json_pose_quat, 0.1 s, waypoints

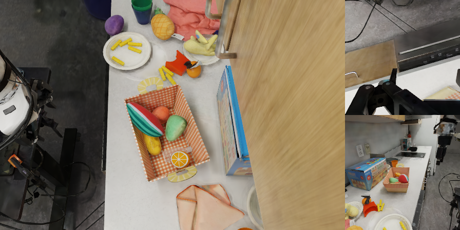R 360 -106 212, 3 11 -99, 22 97 11, 83. Camera 662 -425 848, 1 46 -89, 100 -3 0
{"arm": {"position": [0.360, -0.106, 0.212], "rotation": [0.009, 0.111, 0.992, 0.054], "gripper": 0.083}}

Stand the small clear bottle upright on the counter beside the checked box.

{"arm": {"position": [0.443, -0.109, 0.197], "rotation": [0.006, 0.055, 0.996, 0.076], "gripper": 0.077}}
